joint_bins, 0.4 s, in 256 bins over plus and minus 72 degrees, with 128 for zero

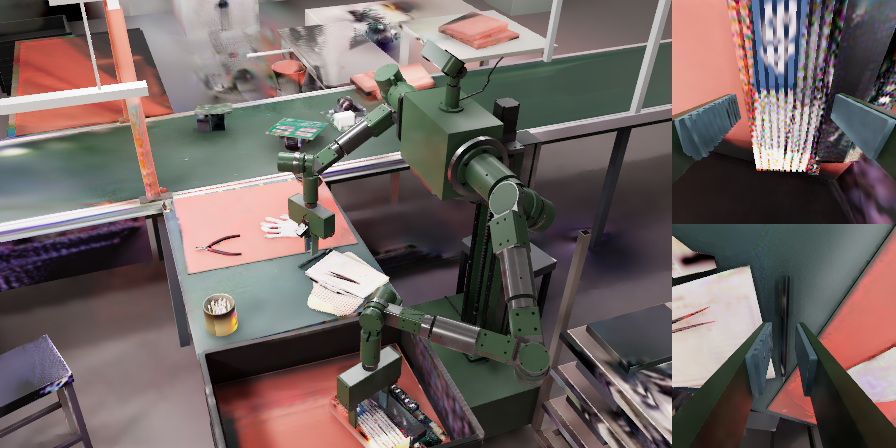R joints 153 -96 -132 -85 47 130 39, 388 -56 49, 1 1 -100, 40 -92 0, 21. L joints -123 -33 137 -112 -62 92 28, 438 518 -11, 0 0 -100, -95 -32 0, 86. Camera 863 1477 1233, -28 -78 -56, -94 34 0

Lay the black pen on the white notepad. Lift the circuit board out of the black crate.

128 132 122 126 134 124 132 63 129 127 128 129 130 127 127 255
